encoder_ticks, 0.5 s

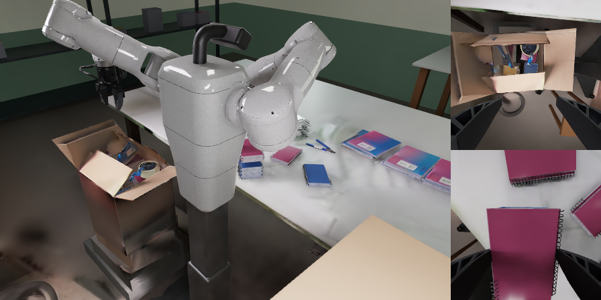R joints 21 -104 -37 -86 159 45 -30, 301 130 108, 1 0 -100, 83 -55 1, 82. L joints 35 62 -3 -108 -48 44 -60, -21 587 230, -2 0 -100, 10 -99 0, 90. Camera -534 -645 779, 58 63 -52, 74 -68 0
2286,863,1623,1068,3853,2564,1705,82,2445,2750,2010,822,1505,2543,1363,90

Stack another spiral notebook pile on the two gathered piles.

2249,854,1608,1083,3829,2549,1711,41,2445,2750,2010,822,1505,2543,1363,90
